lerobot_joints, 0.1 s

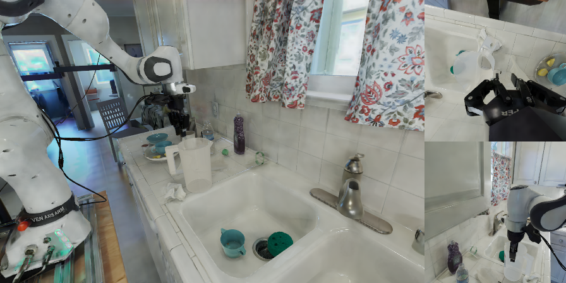R joints -10 -3 26 -134 -2 131 9, 479 123 225, 0 -6 -100, -15 99 -6, 40. Camera 171 -684 532, 46 80 -39, 85 -52 -8
{"j1.pos": -10.4, "j2.pos": -3.2, "j3.pos": 25.7, "j4.pos": -133.6, "j5.pos": -2.0, "j6.pos": 130.6, "j7.pos": 8.6, "grip.pos": 46}

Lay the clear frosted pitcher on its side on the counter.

{"j1.pos": -11.2, "j2.pos": -4.8, "j3.pos": 24.5, "j4.pos": -133.6, "j5.pos": -0.2, "j6.pos": 129.3, "j7.pos": 6.5, "grip.pos": 46}
